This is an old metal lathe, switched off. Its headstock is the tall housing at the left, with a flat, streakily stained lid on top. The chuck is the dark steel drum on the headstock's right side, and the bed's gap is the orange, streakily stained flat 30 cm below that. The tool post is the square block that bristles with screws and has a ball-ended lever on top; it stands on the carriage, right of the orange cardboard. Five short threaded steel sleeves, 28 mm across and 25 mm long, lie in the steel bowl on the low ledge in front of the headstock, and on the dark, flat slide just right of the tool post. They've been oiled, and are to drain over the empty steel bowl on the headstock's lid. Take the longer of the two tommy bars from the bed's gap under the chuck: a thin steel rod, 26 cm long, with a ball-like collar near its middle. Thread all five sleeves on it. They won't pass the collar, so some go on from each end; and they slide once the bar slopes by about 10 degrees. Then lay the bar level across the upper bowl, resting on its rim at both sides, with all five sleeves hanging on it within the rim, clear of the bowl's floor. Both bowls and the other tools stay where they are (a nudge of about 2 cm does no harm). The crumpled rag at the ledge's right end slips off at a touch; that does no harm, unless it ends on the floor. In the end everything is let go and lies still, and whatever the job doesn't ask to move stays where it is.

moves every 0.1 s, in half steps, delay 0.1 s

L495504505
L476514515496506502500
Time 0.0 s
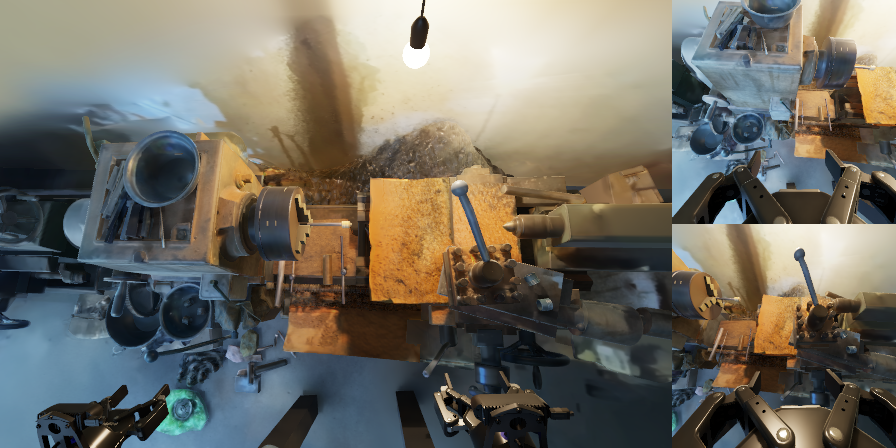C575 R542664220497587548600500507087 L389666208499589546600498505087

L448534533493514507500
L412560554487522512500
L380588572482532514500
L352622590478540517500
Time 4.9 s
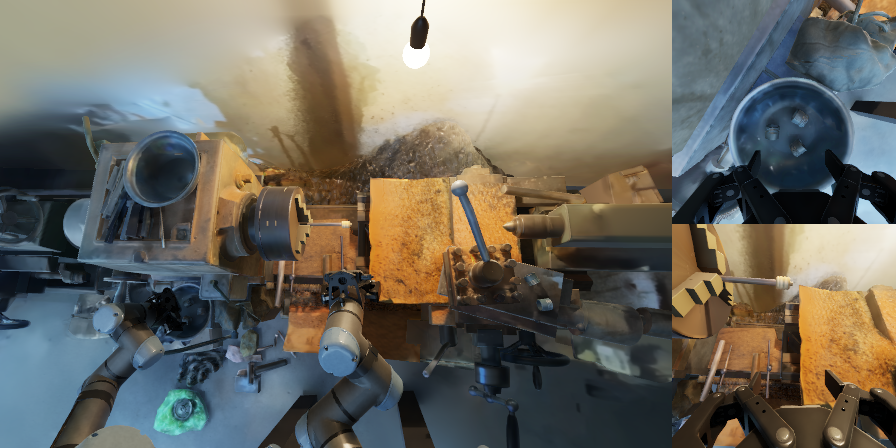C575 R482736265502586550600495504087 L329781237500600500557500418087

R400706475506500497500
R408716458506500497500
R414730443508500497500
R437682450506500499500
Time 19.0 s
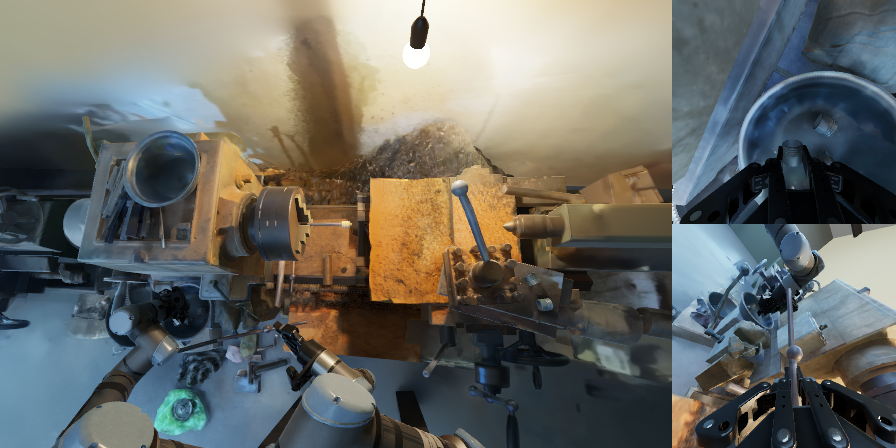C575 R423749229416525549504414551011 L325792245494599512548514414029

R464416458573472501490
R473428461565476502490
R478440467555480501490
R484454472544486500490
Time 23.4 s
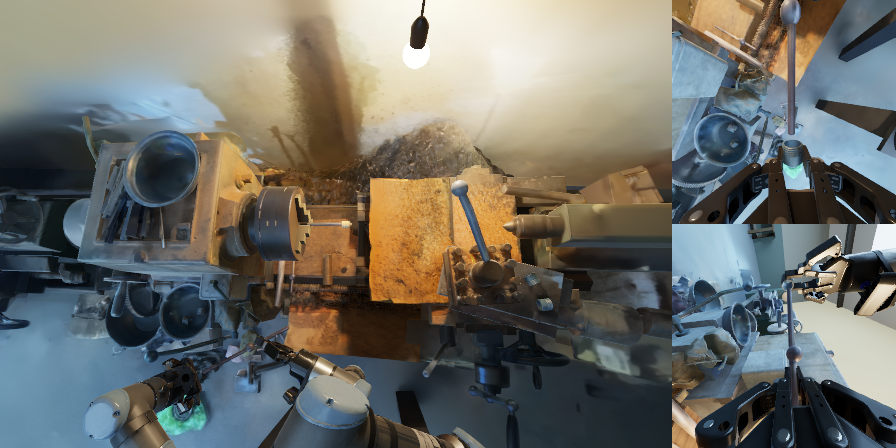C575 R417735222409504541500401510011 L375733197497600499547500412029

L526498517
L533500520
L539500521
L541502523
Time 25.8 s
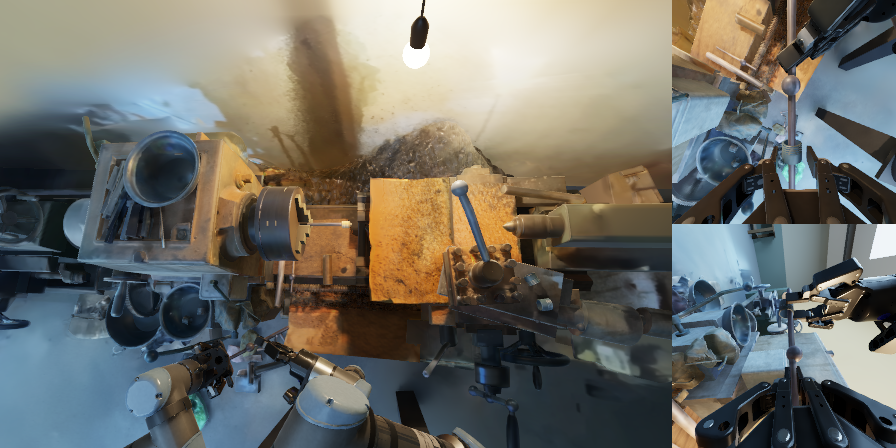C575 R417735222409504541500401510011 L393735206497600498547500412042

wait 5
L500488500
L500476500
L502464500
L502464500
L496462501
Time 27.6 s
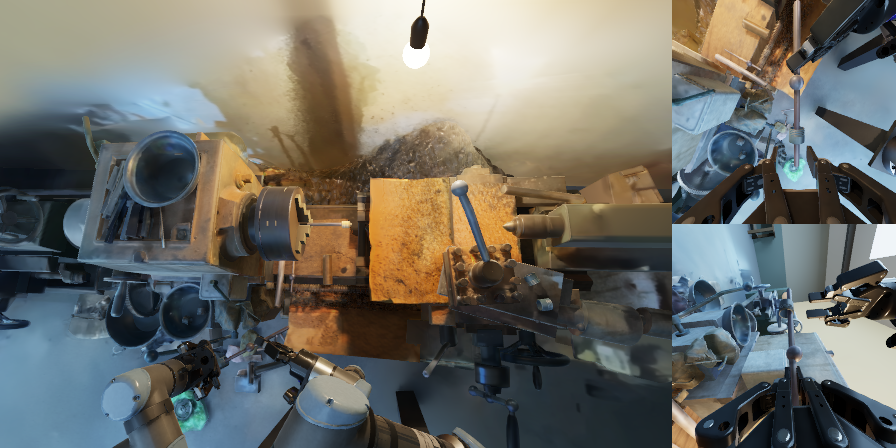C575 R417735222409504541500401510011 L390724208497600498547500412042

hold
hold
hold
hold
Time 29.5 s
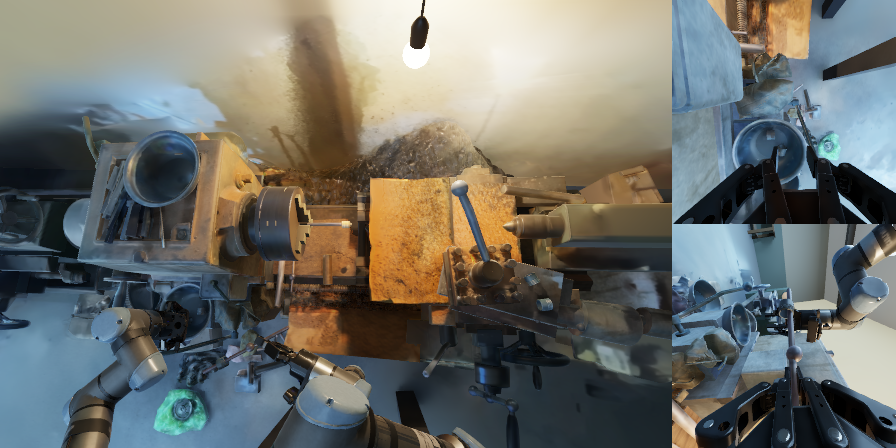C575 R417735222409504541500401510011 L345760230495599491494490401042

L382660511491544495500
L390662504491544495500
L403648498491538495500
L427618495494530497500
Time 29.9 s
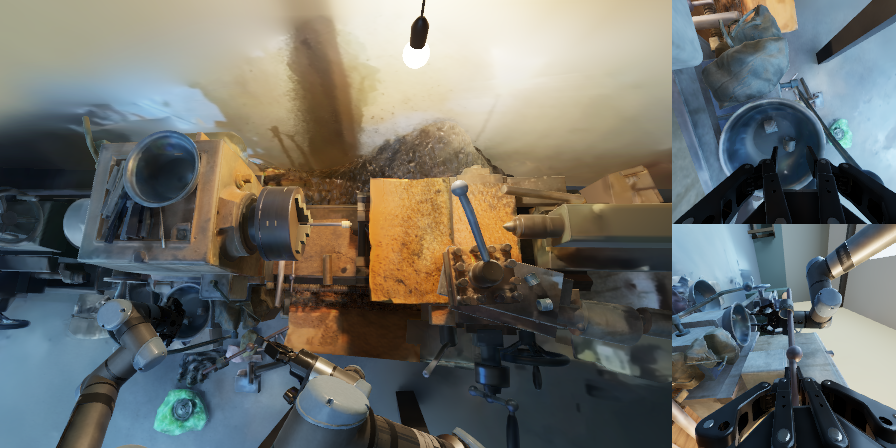C575 R417735222409504541500401510011 L331778231495599488476487404042

L453580496496520497500
L471548496498512498500
L486526498500506498500
L492514499
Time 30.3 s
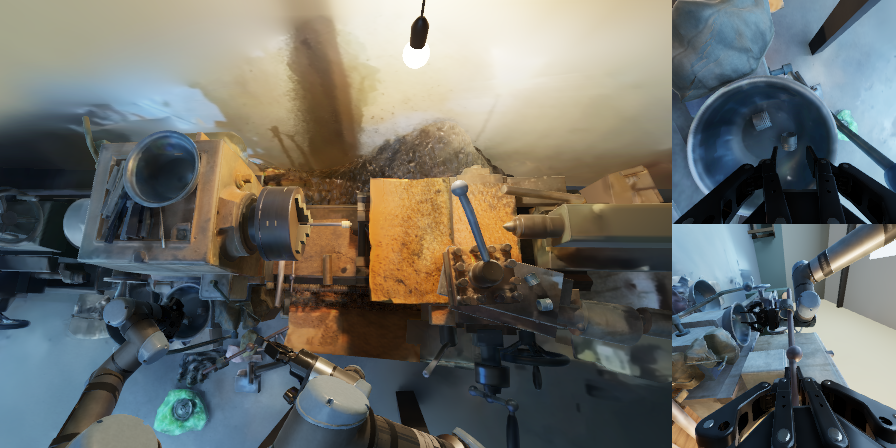C575 R417735222409504541500401510011 L326788231495599487468486406042

L496506499
L498504500
hold
hold
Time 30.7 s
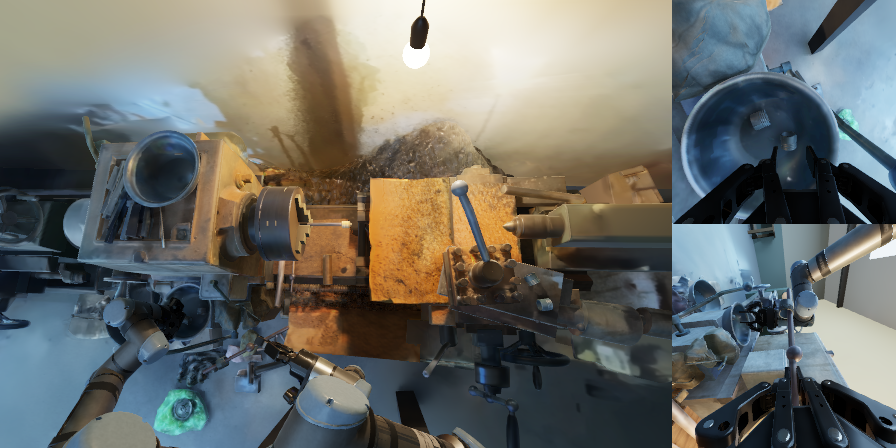C575 R417735222409504541500401510011 L325788231496599487468486406042

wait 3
L500512500
L500524502
L500534502
L500542500
L500544498
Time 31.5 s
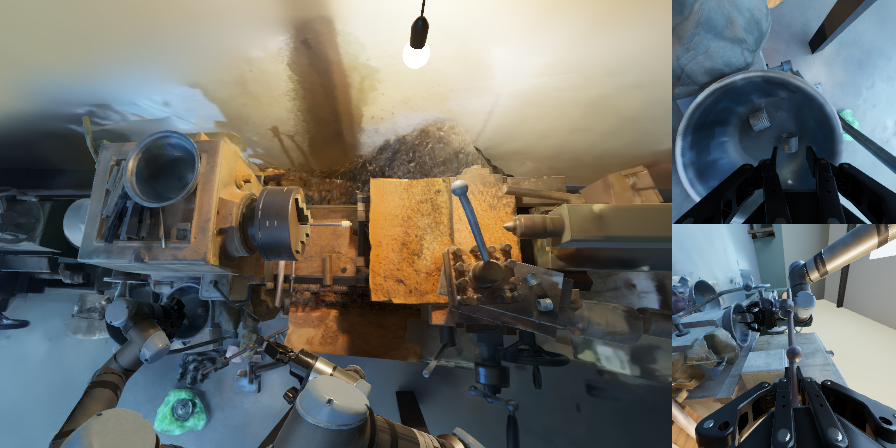C575 R417735222409504541500401510011 L325791231496599487468486406042

L500542498
L499540496
L499538494
L499536494
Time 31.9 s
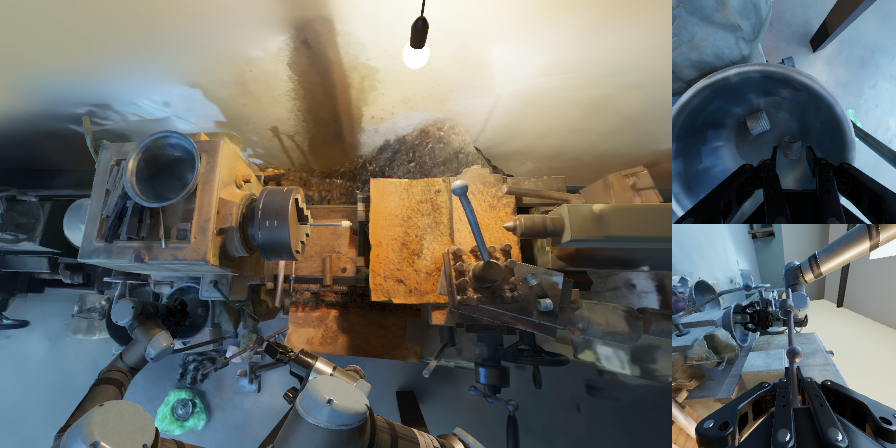C575 R417735222409504541500401510011 L325796231496599487468487406042

L499526494
L501518496498500500460
L502510498498500500460
L502506498498500500460
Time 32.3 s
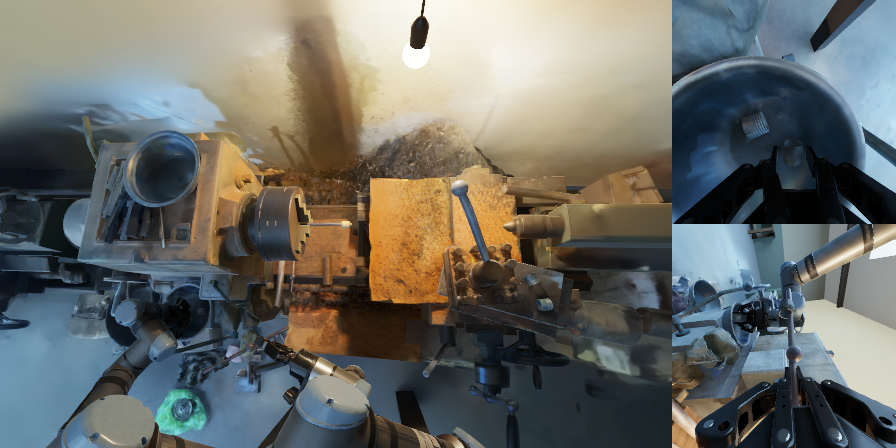C575 R417735222409504541500401510011 L325799230496599487468486406042

hold
L502502500500500500470
L502500500500500500471
L502500500500500500471
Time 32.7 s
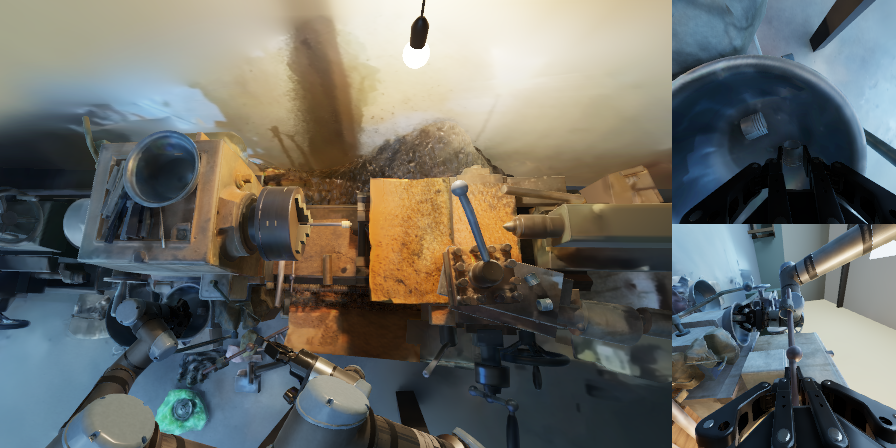C575 R417735222409504541500401510011 L325800230495599487468486406029

L502500500500500500471
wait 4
L502488498
L502476498
L502466502
L499454506
L499450510
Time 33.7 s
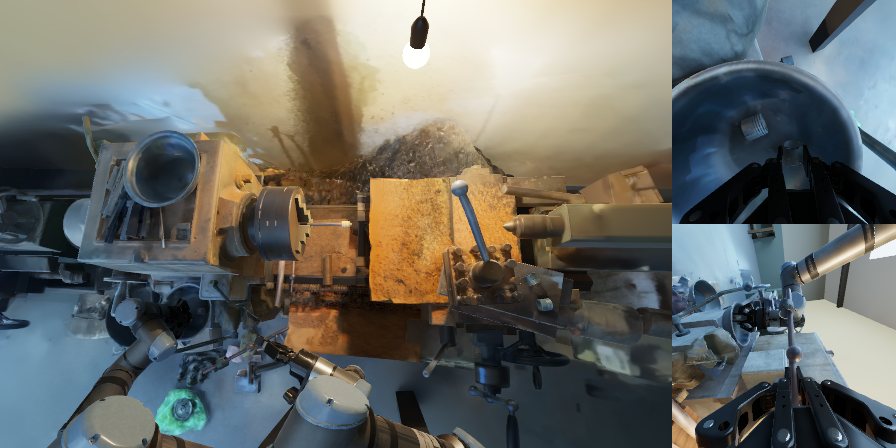C575 R417735222409504541500401510011 L326797230496599486468486406029

L499458510
L499470508
L499480506
L499488504
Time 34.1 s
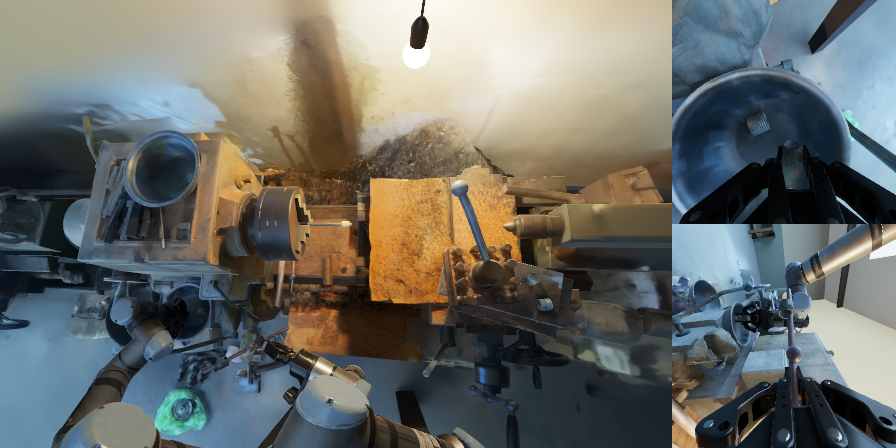C575 R417735222409504541500401510011 L326793231496599486468486406029

L496490502
L496492502
L496494502
L498496502
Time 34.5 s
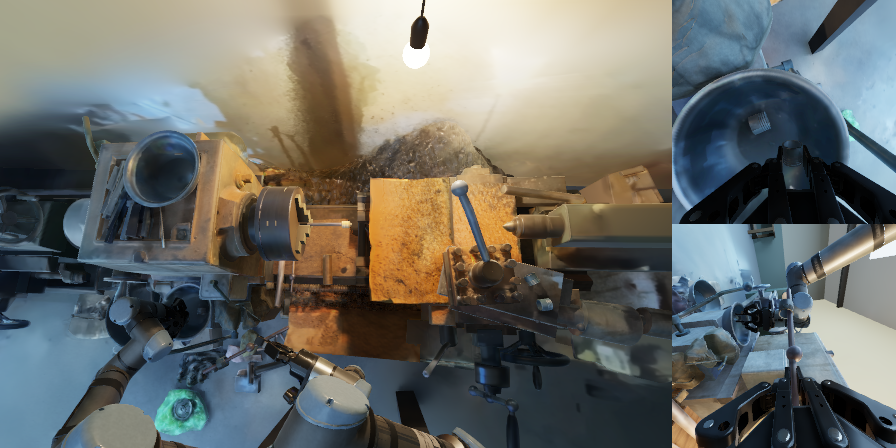C575 R417735222409504541500401510011 L326793231496599486468486406029

hold
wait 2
L504492498
L511466493502492502490
L526426484504482501490
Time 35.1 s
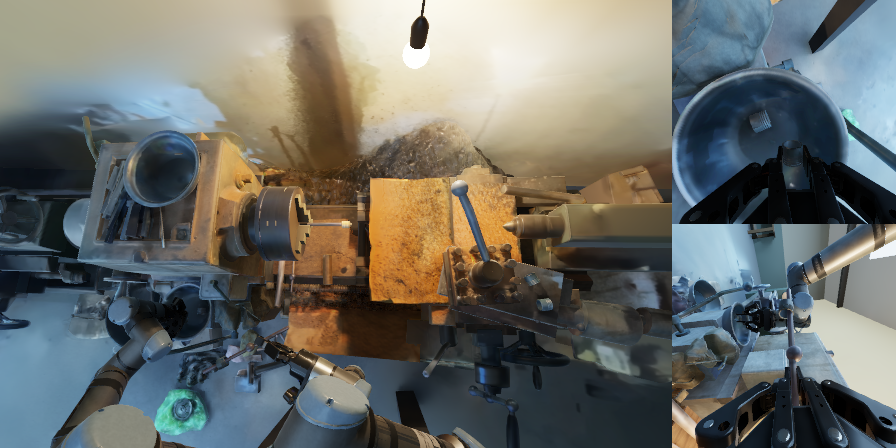C575 R417735222409504541500401510011 L325791231495599487468486406029

L548382470506468503490
L571340455508456503490
L595310437509444505490
L619294420511436505490
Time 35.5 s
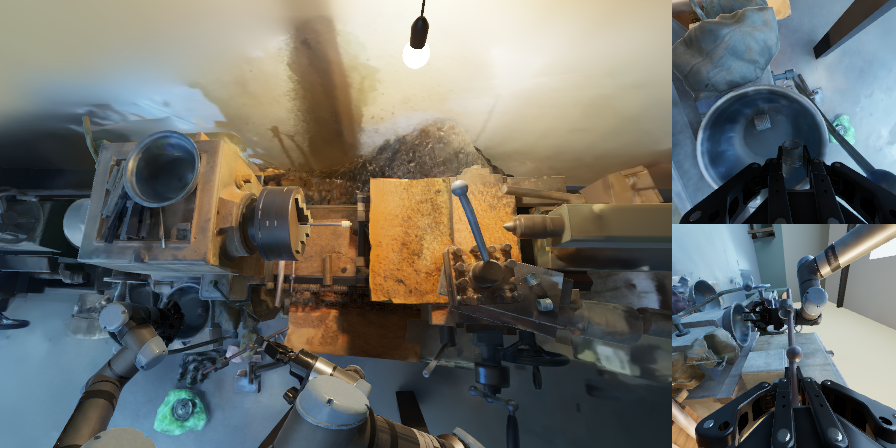C575 R417735222409504541500401510011 L331776228496599489482488402029

L600340433508450503490
L614344419510446503490
L627352407510442503490
L643354391510436503490
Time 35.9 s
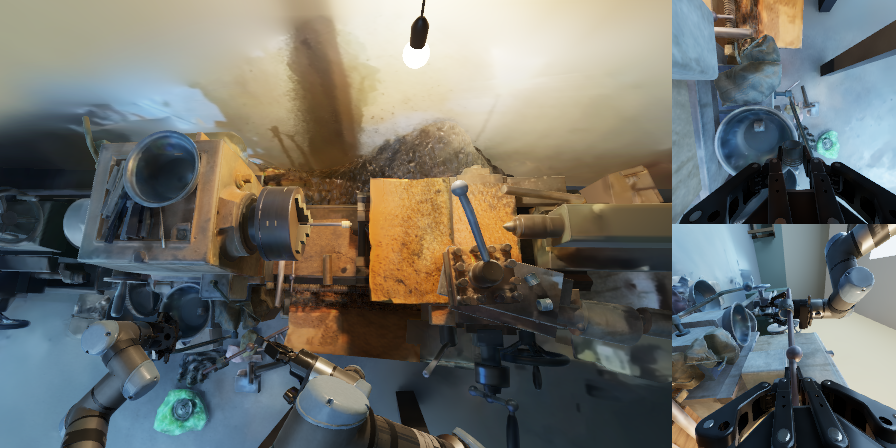C575 R417735222409504541500401510011 L344755219496600492505493400029

L654364381510434503490
L654384379510436501490
L643410389510442501490
L621436404508450499490
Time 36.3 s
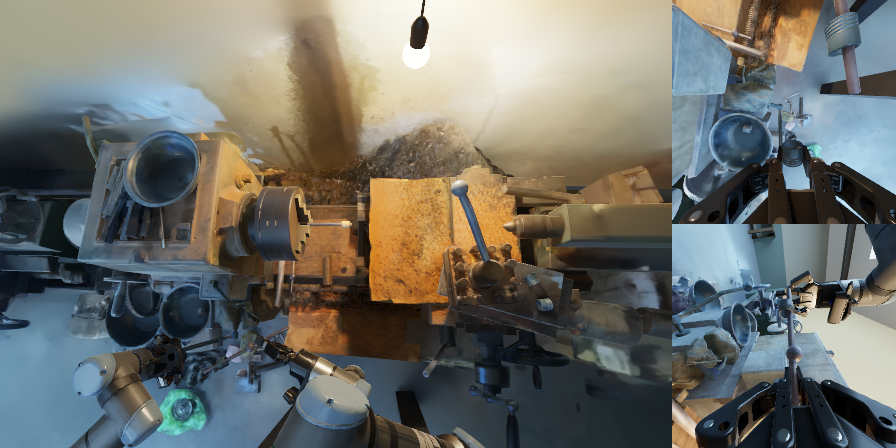C575 R417735222409504541500401510011 L362738205497600496532497405029

L591460428506462499490
L560478452504476499490
L535490471502486500490
L518498486500492500490
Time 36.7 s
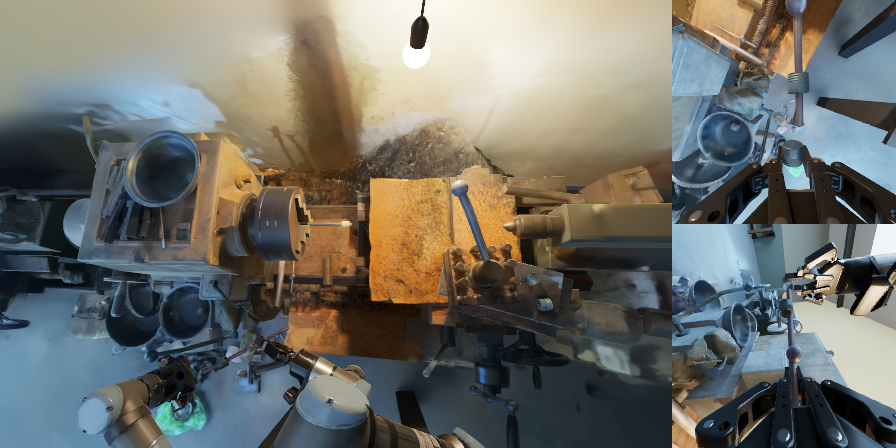C575 R417735222409504541500401510011 L372733197497600498546500411029

L509500493
L506502497
L504502498
hold
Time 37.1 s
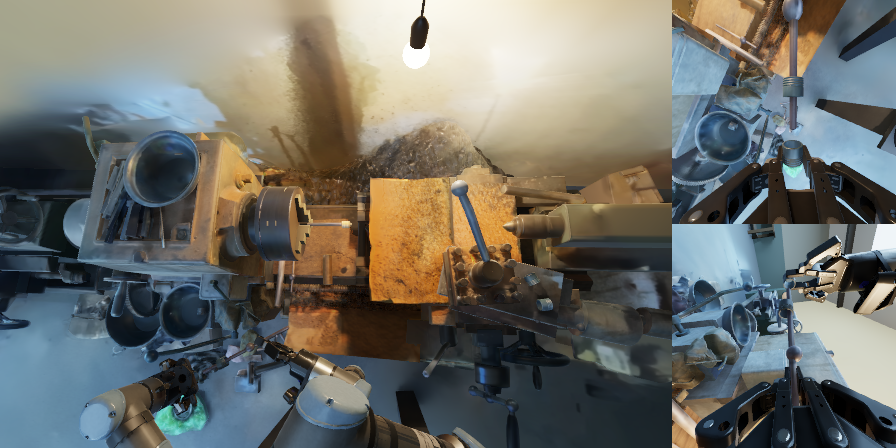C575 R417735222409504541500401510011 L373733196497600498547500412029

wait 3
L509504507502502498490
L518506512
L528506516
L535504522
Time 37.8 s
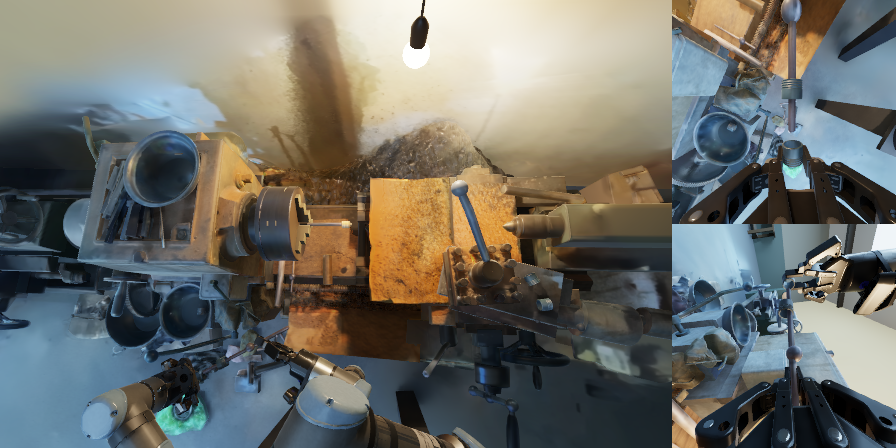C575 R417735222409504541500401510011 L375733196498600498547500412029

L539502523
L541502523
L544500525
L544500525
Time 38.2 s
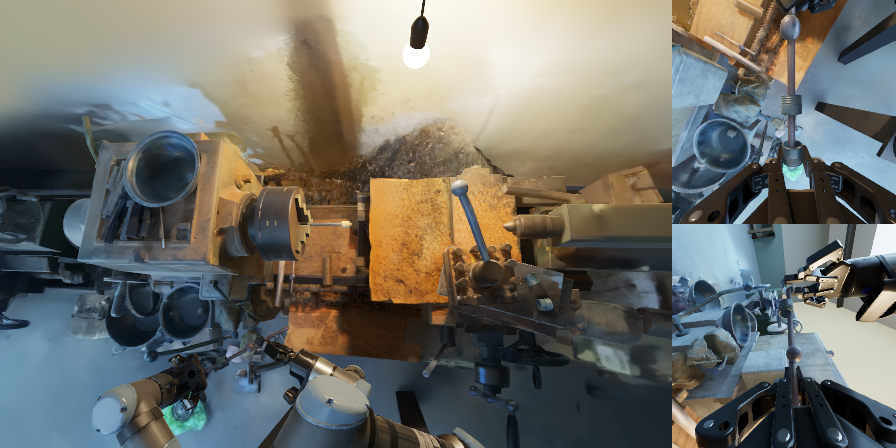C575 R417735222409504541500401510011 L380734199498600498547499412029

L533500520
L533500520
L533500522
L537500523
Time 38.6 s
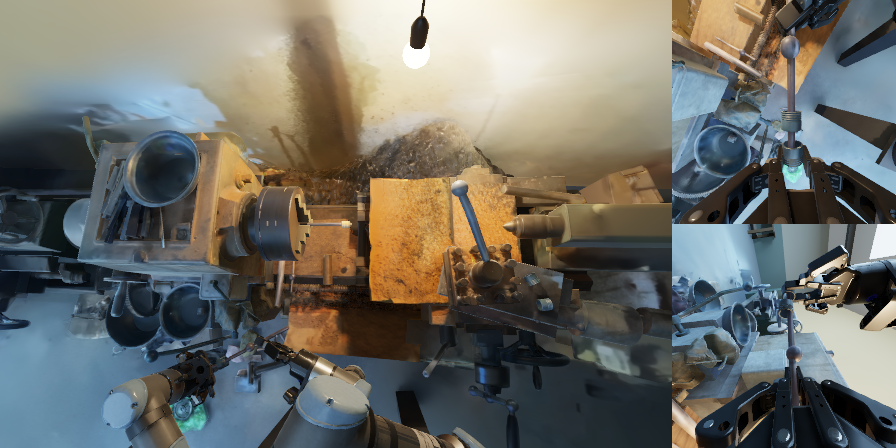C575 R417735222409504541500401510011 L384734201498600498547499412029

L540500525
L542498525
L544498525
L533498520
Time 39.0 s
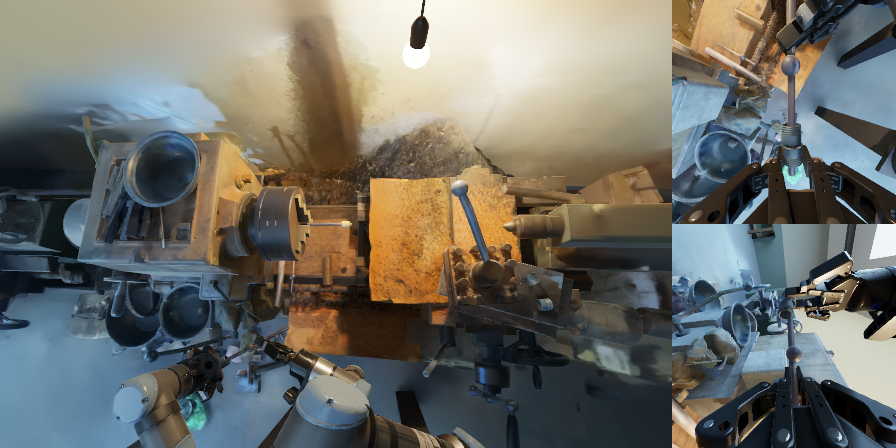C575 R417735222409504541500401510011 L389734204498600498547499412029

L524500515
L516502512
L511504509
L509504509
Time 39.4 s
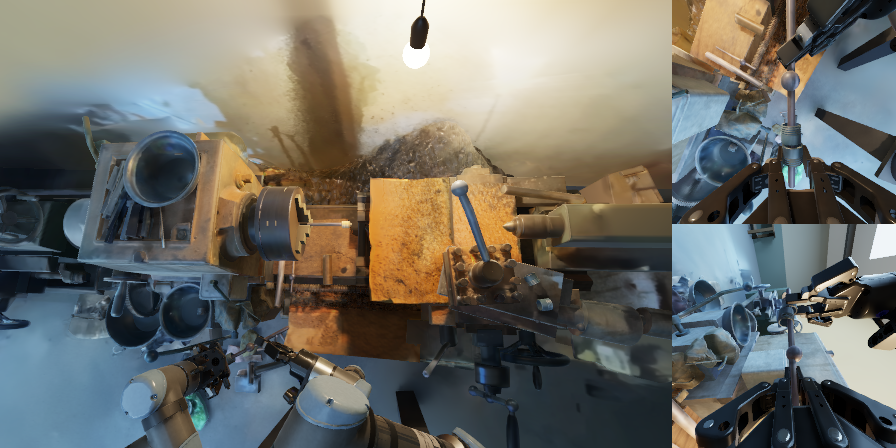C575 R417735222409504541500401510011 L392735205498600498547499412029

L507504507502500500514
L505502505502500500514
L502502504502500500514
L502500502500498500514
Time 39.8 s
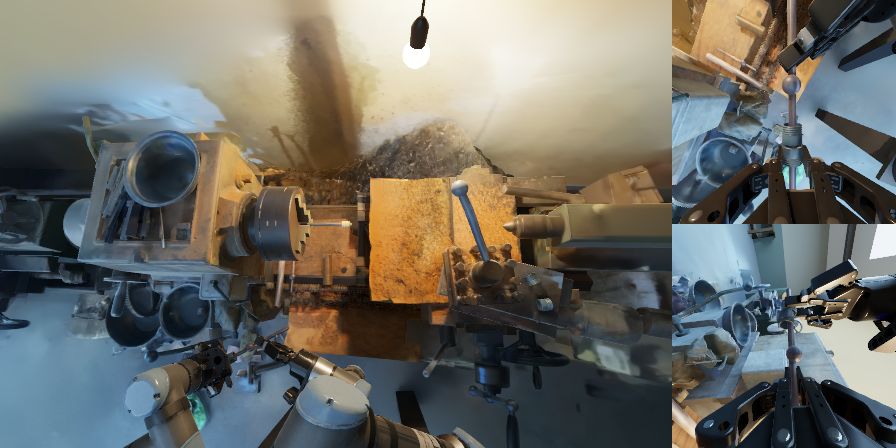C575 R417735222409504541500401510011 L393735206498600499547500411030

L500500500500498500512
hold
hold
hold
